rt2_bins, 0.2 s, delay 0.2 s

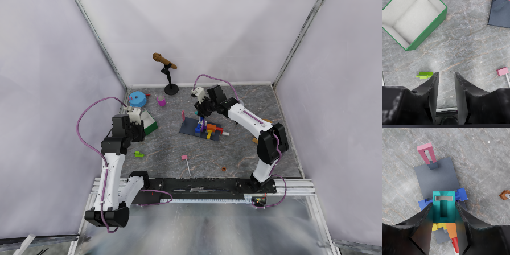R 373 -4 195, 41 65 -64, 85 -53 1, 32. L 217 294 236, 71 -7 -70, -10 -99 -1, 22. Camera -173 0 971, 50 5 -87, 1 -100 -5

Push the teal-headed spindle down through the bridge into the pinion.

0 129 127 123 126 129 125 255 128 128 128 128 128 128 188
